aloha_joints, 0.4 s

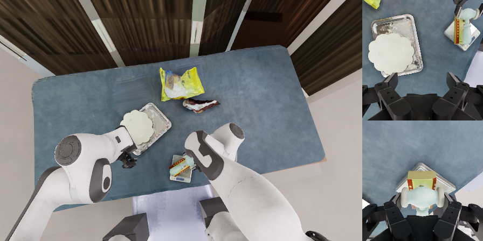R joints 12 2 -10 -155 47 134 -14, 334 -152 73, -20 51 -84, -94 -35 1, 66. L joints -15 -15 -3 -146 -15 136 17, 424 83 232, 5 -19 -98, -94 -34 2, 85. Camera 322 -104 1009, 22 -5 -97, -20 -98 0
[-0.268, -0.266, -0.046, -2.547, -0.256, 2.370, 0.297, 1.00, 0.210, 0.040, -0.180, -2.705, 0.821, 2.342, -0.239, 0.78]

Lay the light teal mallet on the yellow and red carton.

[-0.264, -0.254, -0.048, -2.548, -0.243, 2.395, 0.292, 0.99, 0.215, 0.063, -0.175, -2.699, 0.841, 2.359, -0.272, 0.31]
